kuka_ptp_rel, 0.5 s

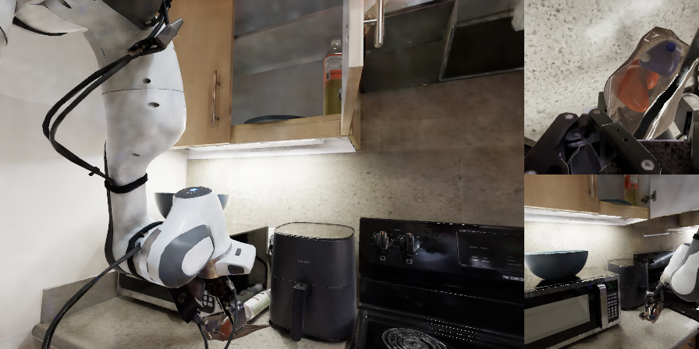R joints -8 8 8 -154 8 192 28, 527 -11 113, 48 -1 -88, 50 82 27, 63. Camera -30 -301 413, 93 37 7, 37 -93 3

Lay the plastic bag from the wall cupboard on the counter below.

PTP_REL {A1 0.70, A2 5.90, A3 -0.58, A4 1.21, A5 0.25, A6 4.63, A7 -0.35}
GRIP(23.1)
